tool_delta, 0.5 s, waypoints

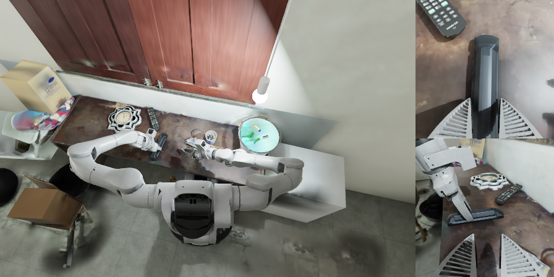R -128 1264 639, -75 50 44, 51 0 86, 39. L -337 1370 681, 10 95 31, 96 -1 -29, 43. Camera 1403, 1 87 49, 100 -1 0

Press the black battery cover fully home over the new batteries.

R500500500500500500501 L509499491500500500499
